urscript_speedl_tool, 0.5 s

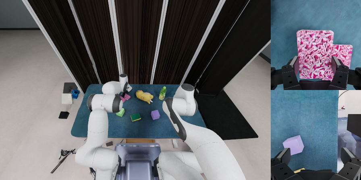R 292 786 405, 0 100 3, -5 3 -100, 85. L -120 1047 771, 0 100 0, -62 0 -78, 54. Camera 1097, 0 77 63, 100 0 0

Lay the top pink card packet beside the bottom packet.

speedl(in_tool([0.000, 0.000, 0.000, 0.00, 0.00, 0.00]), a=5) # right
rq_move(0) # right
speedl(in_tool([0.040, -0.059, 0.031, 0.00, 0.00, 0.00]), a=5) # left
rq_move(213) # left
